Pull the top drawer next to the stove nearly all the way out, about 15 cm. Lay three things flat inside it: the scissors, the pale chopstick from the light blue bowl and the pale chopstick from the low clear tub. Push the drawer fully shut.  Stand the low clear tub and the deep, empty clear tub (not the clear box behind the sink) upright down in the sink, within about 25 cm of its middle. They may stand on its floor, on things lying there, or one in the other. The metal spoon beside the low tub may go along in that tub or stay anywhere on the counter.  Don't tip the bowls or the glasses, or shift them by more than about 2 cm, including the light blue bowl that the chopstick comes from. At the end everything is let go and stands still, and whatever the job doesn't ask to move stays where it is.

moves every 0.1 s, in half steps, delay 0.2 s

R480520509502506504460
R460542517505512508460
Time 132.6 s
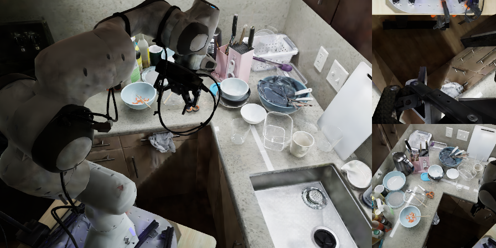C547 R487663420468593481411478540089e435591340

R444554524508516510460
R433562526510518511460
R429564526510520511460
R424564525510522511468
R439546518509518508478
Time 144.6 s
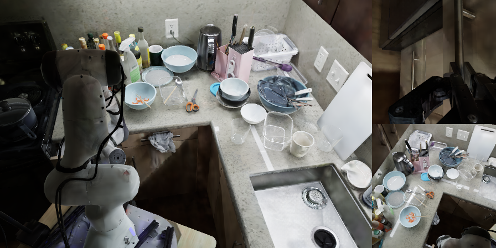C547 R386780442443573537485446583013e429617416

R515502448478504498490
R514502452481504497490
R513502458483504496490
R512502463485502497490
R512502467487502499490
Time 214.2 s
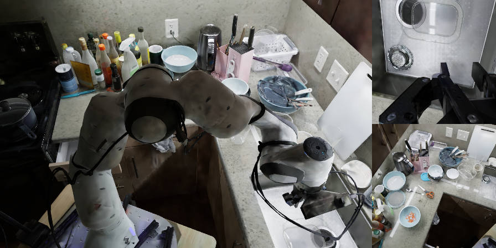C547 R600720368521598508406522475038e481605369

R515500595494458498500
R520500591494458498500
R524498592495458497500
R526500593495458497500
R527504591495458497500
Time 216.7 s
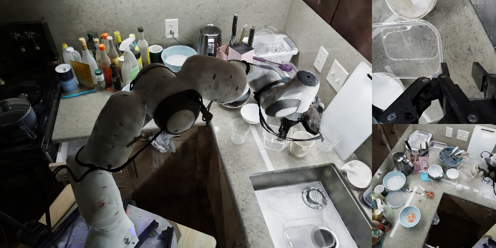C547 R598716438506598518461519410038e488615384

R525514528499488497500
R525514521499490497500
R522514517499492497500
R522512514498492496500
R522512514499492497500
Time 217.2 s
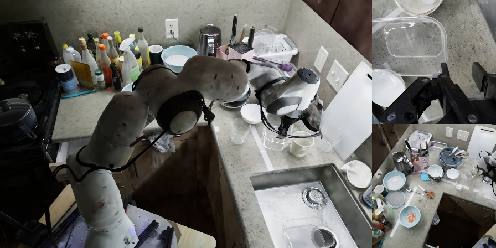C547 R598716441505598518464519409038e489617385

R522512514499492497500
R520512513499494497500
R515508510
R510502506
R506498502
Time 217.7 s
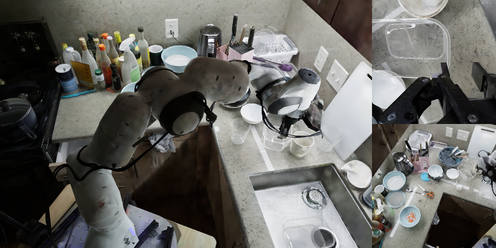C547 R600717442506598518466519408038e490619385

R501494498
R498496496
R497496498
R495498497
R495498497
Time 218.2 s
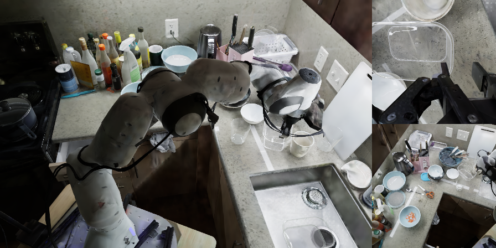C547 R601718443506598518467519407038e492620386

R497498498
R496498500
R496498500
R496498500
R494526506500498500500
R493556515
R494568517500496500500
R502588523
R508598524
R511578519
R515574517
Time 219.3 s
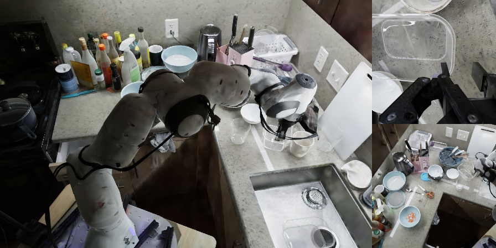C547 R599726445504598518468518407038e493623387

R518568516
R520554517
R520546517
R521534516
R520524513502500494500
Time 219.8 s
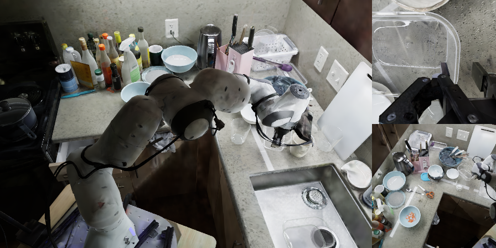C547 R598738446503598517469517407038e496628389

R519516512502500494463
R519512512502500494463
R517510511502500494466
R518510509500500496476
R516512508500500496486
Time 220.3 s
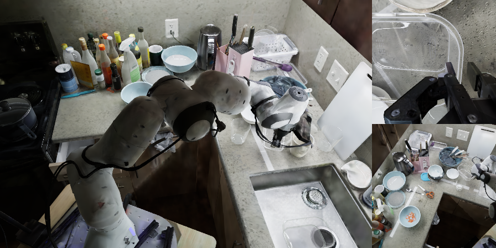C547 R599741447504598517469518407020e497630390

R515512507
R510512506
R507512504
R503512502
R500510500
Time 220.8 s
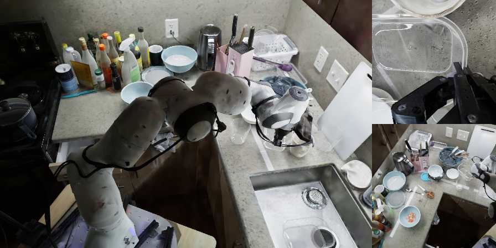C547 R600741448505598518469519407005e497631390

R499510497
R498510496
R495472490
R493434481
R490392475
R486350467
R481364471
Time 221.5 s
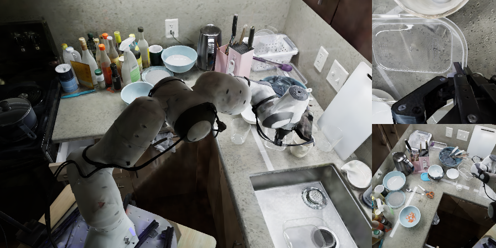C547 R602740448507598518470519407005e497630390

R473352468
R468350465
R467384467
R469418471
R470450476
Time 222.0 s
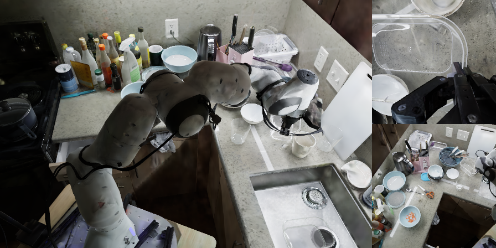C547 R603719446508598518471520407005e493623387

R471472479498502506496
R472478480498502506496
R476476485
R483476489
R488482497
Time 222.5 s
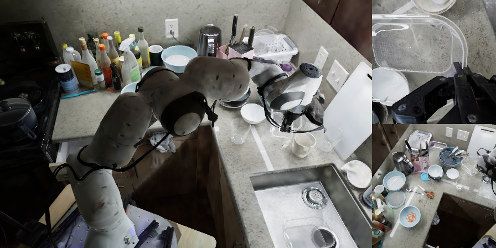C547 R601713443506598518470519406005e491619385

R493490500
hold
R502506504
R505508503
R506506502
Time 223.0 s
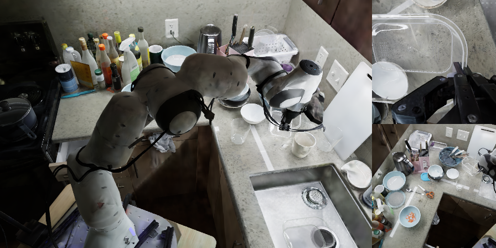C547 R598710442505598518470519407005e489616384

R508504503
R508502503
R508502503
R508502503
R508502503
R508502503
R509502504
R507500504
R501500484501514498496
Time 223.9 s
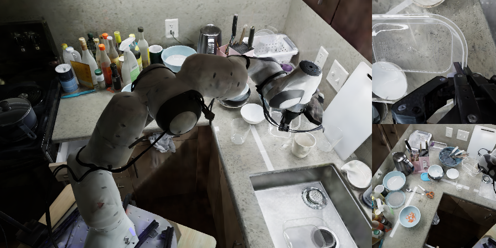C547 R598711442505598518469518407005e489616384

R492500464501528498496
R483500441500542500496
R469498426500548500496
R458492418500552500496
R450486415500554500496
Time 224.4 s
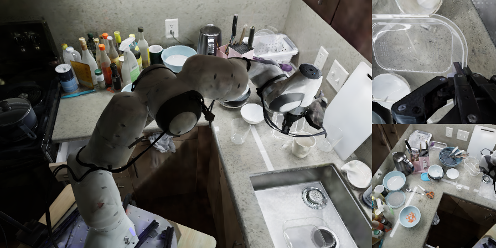C547 R600712439508598517457519412005e488615383

R444484417500554500496
R441486417499554502496
R441488417499554502496
R444490417500554500496
R444492417500554500496
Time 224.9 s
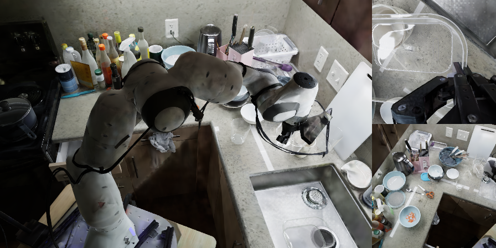C547 R598712425514598513430519432005e482609380

R444492417500556500496
R447496416500556500496
R449500417500554500496
R459524424503548499496
R468548432503542499496
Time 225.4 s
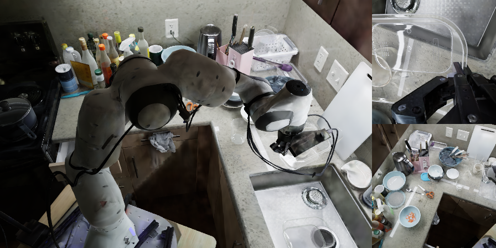C547 R594712411517598507410518460005e476604377

R474560441502534501496
R485574457500522500496
R498582470500514500496
R509592479503508499496
R508572484503506499496
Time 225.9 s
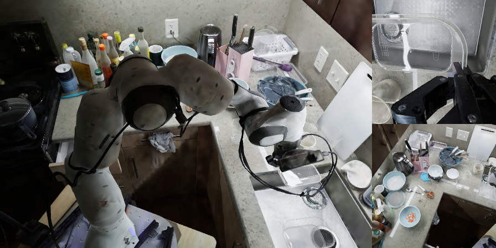C547 R591721400518598503404519480005e476604376

R510576485
R511576486
R514584490
R514566490
R511572490
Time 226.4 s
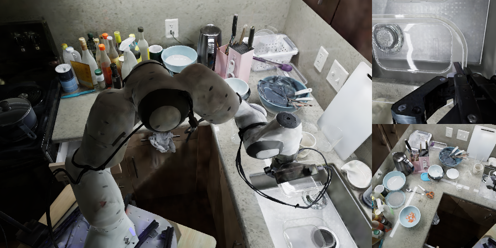C547 R593738398519598502403519485005e484610380

R509576494
R508584495
R506568494
R507572493
R507576493
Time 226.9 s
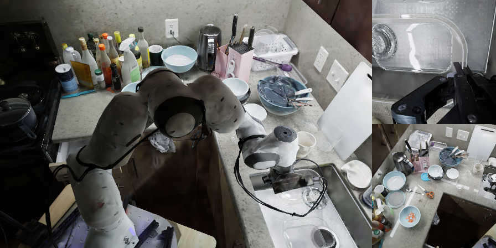C547 R594751397518598502403518485005e491617382

R504580493
R504564493
R505558492
R505550492
R504544493
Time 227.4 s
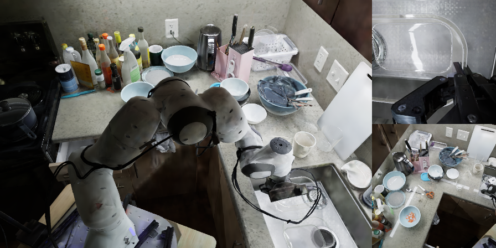C547 R594766397518598502403518485005e497626383

R504540493
R504528493
R505522492
R504516491
R504516491
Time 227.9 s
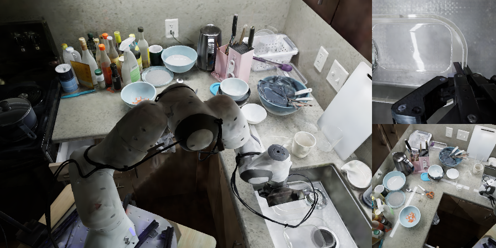C547 R594774397518598502403518485005e501631383

R501516491
R501516491
R501516491
R501512491
R501506491
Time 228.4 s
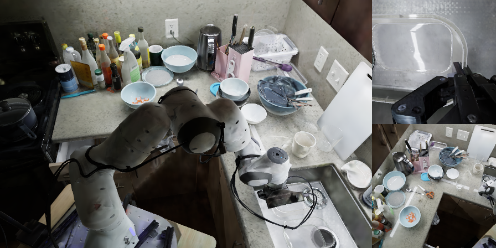C547 R595778397518598502403518485005e503634383

R499502490
R497502491
R497502491
R497502491
R495502492
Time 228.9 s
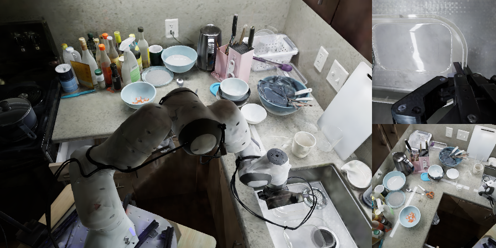C547 R595779397519598503403519485005e503635383

R496500495
R495500497
R494500498
R494500498
R494500498
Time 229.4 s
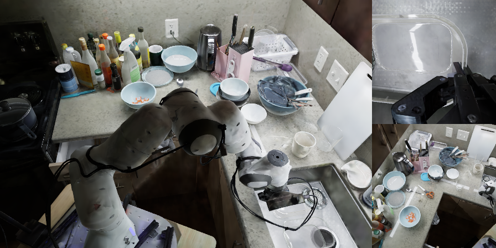C547 R595779396519598503403519483005e503635383

R494500498
R494500498
R494500498
R494500498
R494500498
R494500498499500502533
R496500500501500503533
R496500500499500502531
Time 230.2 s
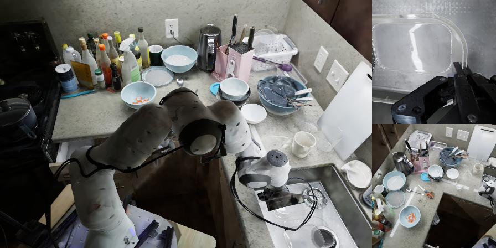C547 R595779396519598503403520483006e503635383

R503494502500500500522
R508492505500500500512
R508492505
R507494504
R505494503
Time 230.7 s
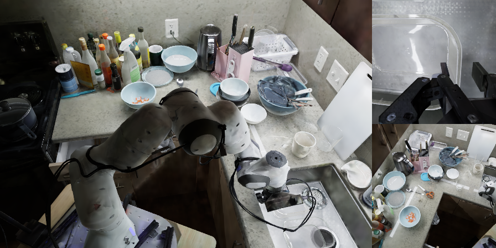C547 R594779396519598503403519484038e503635383

R503496502
hold
hold
hold
hold
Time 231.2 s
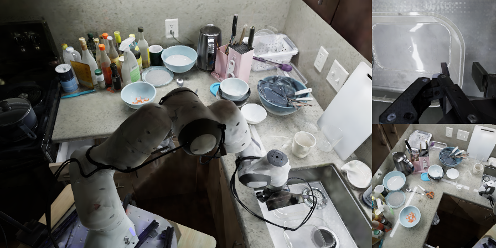C547 R595779396518598503403519483038e503634383

R495460497
R486420496
R483376496
R476346497
R472332496
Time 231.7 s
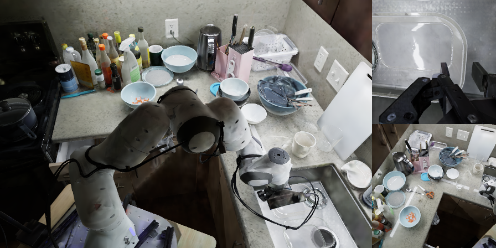C547 R596774396519598503403519483038e501631383

R469330497
R453346517501504503540
R440362538501506503540
R429406559500508504540
R426444571500508504539
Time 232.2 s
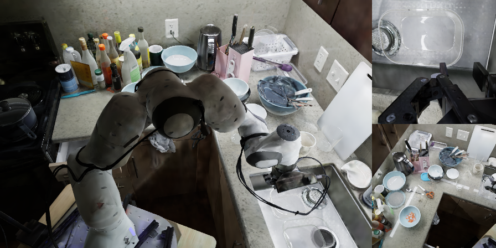C547 R595743398519598503403519483045e488614380

R426474574500510504530
R444494550498508503521
R449500546498508503512
R450498549496508502500
R447496561498510503500
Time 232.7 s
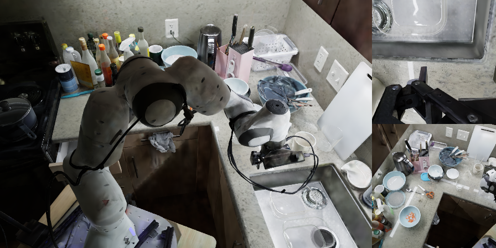C547 R583733412516599504402516486088e478606381

R456494550499508502500
R454492554499508502500
R451492554499508502500
R447492561498508503500
R454494549499506502500
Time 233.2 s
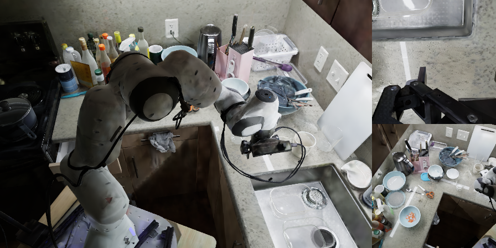C547 R575732424513599503401513490089e474606384

R454494554499506502500
R453494555499508502500
R447494564499508502500
R457494553499508502500
R456494557499508502500
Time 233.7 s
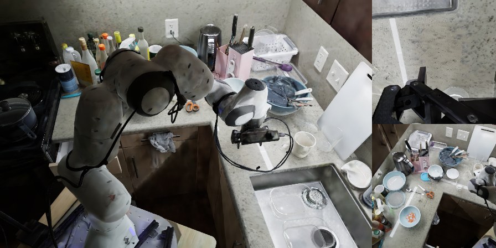C547 R567731436511599502401511493089e471605387

R456494562499508502500
R454492572499508502500
R464492560499506502500
R463492562499506502500
R463494564499508502500
